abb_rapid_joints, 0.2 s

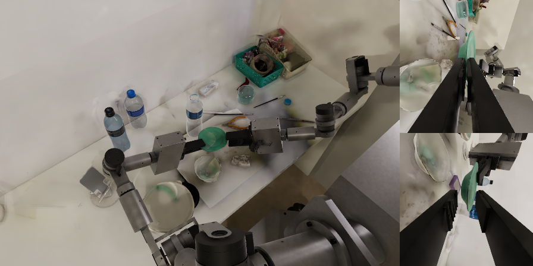R joints 142 -82 -147 -106 -6 60 -29, 359 39 145, 68 67 -30, 21 22 95, 28. L joints 47 96 -110 -66 -74 96 -13, 410 135 144, -18 -95 -27, -5 -27 96, 3. Camera -4 467 952, 45 -36 -81, -63 -78 0
T_ROB_R: MoveAbsJ [141.8,-82.4,-146.8,-106.0,-6.3,59.8,-29.4], vmax, fine, tool0;
T_ROB_R: g_MoveTo 28.1;
T_ROB_L: MoveAbsJ [46.7,96.0,-110.0,-66.4,-74.0,96.4,-13.2], vmax, fine, tool0;
T_ROB_L: g_MoveTo 2.9;

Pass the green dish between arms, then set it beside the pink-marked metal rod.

T_ROB_R: MoveAbsJ [142.9,-83.7,-146.5,-102.5,-5.9,57.9,-29.4], vmax, fine, tool0;
T_ROB_R: g_MoveTo 20.6;
T_ROB_L: g_MoveTo 0.0;
